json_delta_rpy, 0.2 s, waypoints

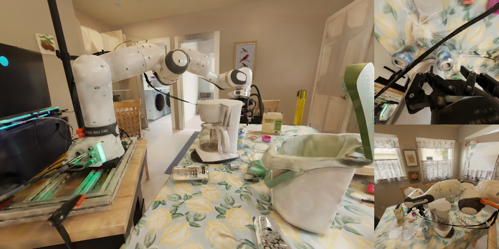R 699 209 142, -19 -26 -95, 82 -57 -1, 85. Camera 268 -629 407, 12 96 -27, 99 -14 -4

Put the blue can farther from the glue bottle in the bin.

{"arm": {"position": {"x": -1.7, "y": -6.4, "z": -25.2}, "rotation": {"roll": 0.0, "pitch": -0.6, "yaw": 0.2}, "grip": 0.97}}
